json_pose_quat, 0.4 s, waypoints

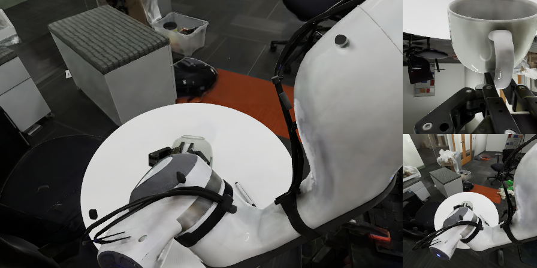R 600 37 142, 5 -91 -41, 100 5 1, 18. Camera 468 417 610, 17 -67 -72, -97 -23 -2
{"arm": {"position": [0.600, 0.037, 0.142], "rotation": [0.397, 0.581, 0.604, -0.373], "gripper": 0.018}}

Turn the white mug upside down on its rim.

{"arm": {"position": [0.596, 0.079, 0.081], "rotation": [0.379, 0.592, 0.606, -0.373], "gripper": 0.000}}
